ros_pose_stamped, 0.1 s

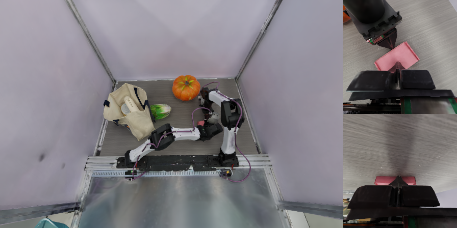R 323 -236 20, -7 -1 -100, 22 -98 0, 0. L 250 -237 45, 79 -33 -53, -39 -92 0, 0. Camera -170 16 951, 50 2 -87, -1 -100 -3
right_pose: {position: {x: 0.3228, y: -0.2360, z: 0.0196}, orientation: {x: 0.994, y: 0.109, z: -0.034, w: 0.003}}
right_gripper: {position: 0.0000}
left_pose: {position: {x: 0.2497, y: -0.2370, z: 0.0446}, orientation: {x: 0.856, y: -0.173, z: 0.477, w: 0.095}}
left_gripper: {position: 0.0000}

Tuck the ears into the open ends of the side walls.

right_pose: {position: {x: 0.3260, y: -0.2353, z: 0.0193}, orientation: {x: 0.994, y: 0.109, z: -0.027, w: 0.000}}
right_gripper: {position: 0.0004}
left_pose: {position: {x: 0.2460, y: -0.2380, z: 0.0435}, orientation: {x: 0.858, y: -0.181, z: 0.471, w: 0.091}}
